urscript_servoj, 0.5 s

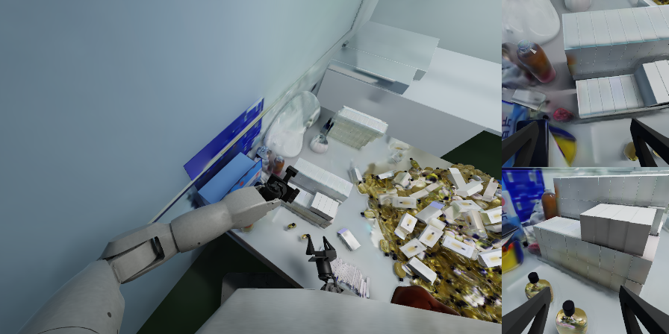R joints 27 -34 35 84 -23 40 -30, 311 -254 125, 99 1 -16, 0 -100 -4, 65. L joints 30 27 -71 -96 56 34 -28, 513 -104 272, 54 -45 -71, -64 -77 0, 90. Torso joints -30. Base. Camera 161 61 999, 53 -1 -85, 0 -100 1
servoj([0.4629, -0.6001, 0.6084, 1.4687, -0.4075, 0.7031, -0.5192]) # right
rq_move(70) # right
servoj([0.5154, 0.4746, -1.2334, -1.6745, 0.9842, 0.5956, -0.4828]) # left
rq_move(1) # left
set_torso([-0.030])
set_base([0.000, 0.000, 0.0000])

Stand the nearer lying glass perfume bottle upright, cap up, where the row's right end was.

servoj([0.6239, -0.7856, 0.5412, 1.7250, -0.5306, 0.4836, -0.5405]) # right
rq_move(0) # right
set_base([0.000, 0.000, 0.0007])
